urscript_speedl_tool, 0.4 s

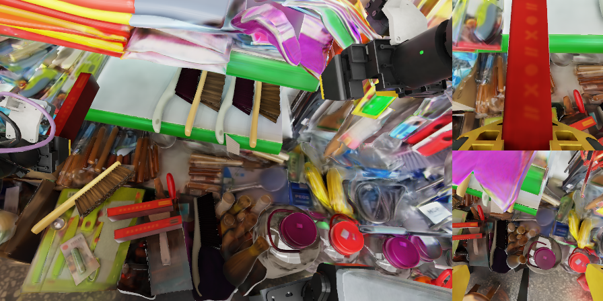R 234 226 281, -12 88 46, 98 3 20, 93. L -311 463 295, 10 66 74, 99 -1 -13, 21. Camera 537, 11 83 55, 99 -13 0

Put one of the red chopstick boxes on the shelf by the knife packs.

speedl(in_tool([0.000, 0.000, 0.000, 0.00, 0.00, 0.00]), a=5) # right
rq_move(0) # right
speedl(in_tool([0.078, 0.003, 0.112, 0.02, 0.01, -0.01]), a=5) # left
rq_move(255) # left
